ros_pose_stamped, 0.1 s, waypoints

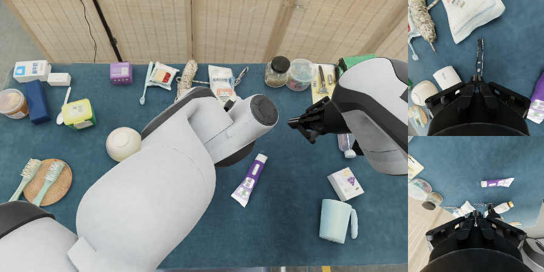R 545 -268 234, 26 46 -85, -88 48 0, 2. L 549 -67 50, 13 27 -95, -38 -88 -30, 4. Camera 253 -39 817, 39 0 -92, 5 -100 2
right_pose: {position: {x: 0.5455, y: -0.2677, z: 0.2338}, orientation: {x: -0.490, y: 0.827, z: 0.138, w: 0.237}}
right_gripper: {position: 0.0016}
left_pose: {position: {x: 0.5489, y: -0.0674, z: 0.0497}, orientation: {x: -0.968, y: 0.200, z: -0.036, w: 0.149}}
left_gripper: {position: 0.0039}

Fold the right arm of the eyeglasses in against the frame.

right_pose: {position: {x: 0.5451, y: -0.2675, z: 0.2334}, orientation: {x: -0.490, y: 0.827, z: 0.138, w: 0.237}}
right_gripper: {position: 0.0000}
left_pose: {position: {x: 0.5504, y: -0.0682, z: 0.0478}, orientation: {x: -0.967, y: 0.200, z: -0.039, w: 0.151}}
left_gripper: {position: 0.0217}
